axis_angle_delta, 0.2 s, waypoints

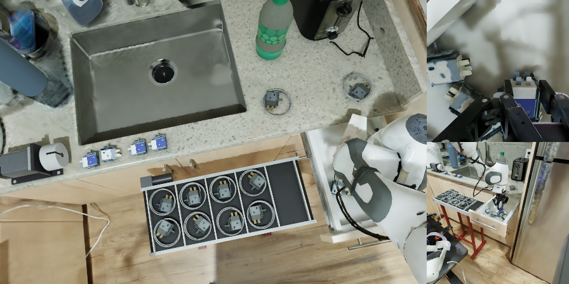R 607 -215 -91, 0 0 -100, 86 -51 0, 36. Camera 444 181 850, 26 5 -97, -4 -100 -6

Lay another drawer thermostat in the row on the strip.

position: -0.1 0.1 3.1; rotation: 0.40 0.16 0.90 0.1; gripper: 0.0
